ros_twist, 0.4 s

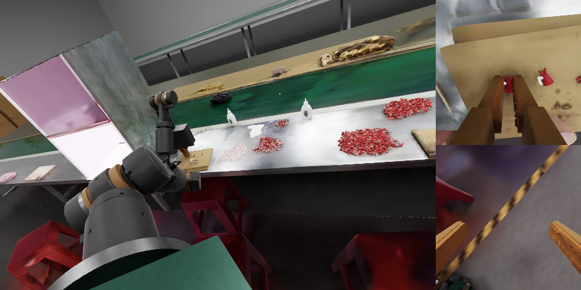R 489 -420 -325, 48 0 -88, -4 -100 -2, 72. L 270 845 27, 0 0 -100, 71 -71 0, 6. Base. Head 63 49. Camera 207 42 545, 21 80 -56, 82 -46 -34

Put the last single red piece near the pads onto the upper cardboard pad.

right_twist: {linear: {x: 0.000, y: 0.000, z: 0.000}, angular: {x: 0.00, y: 0.00, z: 0.00}}
right_gripper: {position: 0.072}
left_twist: {linear: {x: 0.001, y: 0.000, z: -0.003}, angular: {x: 0.00, y: 0.00, z: 0.01}}
left_gripper: {position: 0.004}
cmd_vel: {linear: {x: 0.000, y: 0.000}, angular: {z: 0.000}}
head: {pan: 0.00, tilt: 0.00}
